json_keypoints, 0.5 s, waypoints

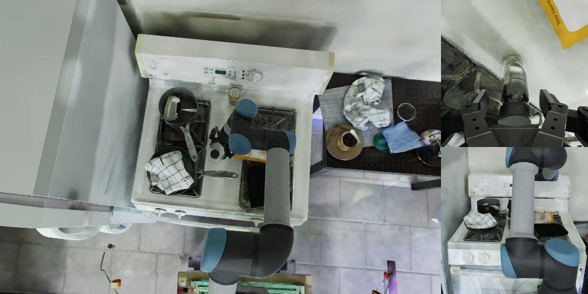R 622 199 255, -39 32 -87, -64 -77 1, 58. Camera 351 165 1597, 21 2 -98, 10 -99 0
{"arm": {"points": [668.9, 161.2, 359.3, 647.5, 229.3, 255.1, 597.2, 169.2, 255.7]}}

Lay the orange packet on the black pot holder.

{"arm": {"points": [697.9, 180.2, 391.2, 669.1, 209.6, 272.6, 635.0, 146.4, 288.0]}}
